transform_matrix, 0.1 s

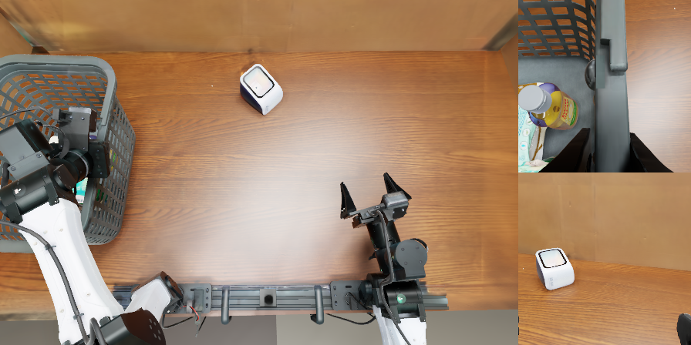R 242 -212 200, 98 20 0, 20 -98 1, 98. L 312 364 264, 67 -1 -74, -5 -100 -3, 21. Camera 29 34 896, 33 -1 -95, -2 -100 0
right matrix: -0.001 0.197 0.980 0.242 0.007 -0.980 0.197 -0.212 1.000 0.007 0.000 0.200; gripper: 0.098
left matrix: 0.743 -0.047 0.667 0.312 -0.057 -0.998 -0.006 0.364 0.667 -0.034 -0.745 0.264; gripper: 0.021

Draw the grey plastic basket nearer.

right matrix: -0.002 0.197 0.980 0.242 0.007 -0.980 0.197 -0.212 1.000 0.007 0.000 0.200
left matrix: 0.750 -0.038 0.661 0.298 -0.028 -0.999 -0.026 0.349 0.661 0.001 -0.750 0.265; gripper: 0.011
